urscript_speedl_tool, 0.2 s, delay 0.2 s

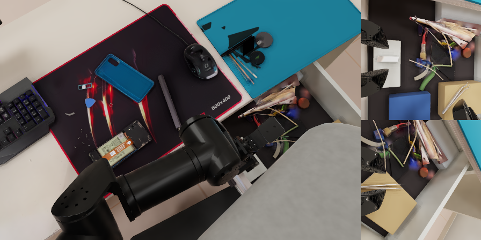R 414 912 184, 11 79 60, 98 0 -18, 29. L 193 921 173, 35 91 23, 57 -1 -82, 38. Camera 866, 0 96 28, 100 0 0

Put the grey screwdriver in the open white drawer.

speedl(in_tool([0.143, -0.132, -0.149, 0.06, 0.25, -0.11]), a=5) # right
rq_move(171) # right
speedl(in_tool([-0.007, -0.140, -0.212, 0.29, 0.11, -0.42]), a=5) # left
rq_move(150) # left
